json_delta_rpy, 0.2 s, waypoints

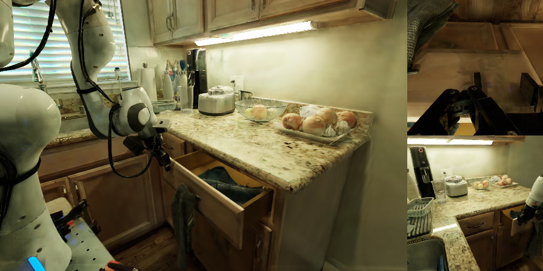R 465 131 -85, 27 -6 -96, 20 98 0, 51. Camera 14 -487 318, 71 62 -34, 65 -76 -2

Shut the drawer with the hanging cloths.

{"arm": {"position": {"x": 56.3, "y": -11.4, "z": -19.7}, "rotation": {"roll": -1.5, "pitch": -6.9, "yaw": 0.5}}}
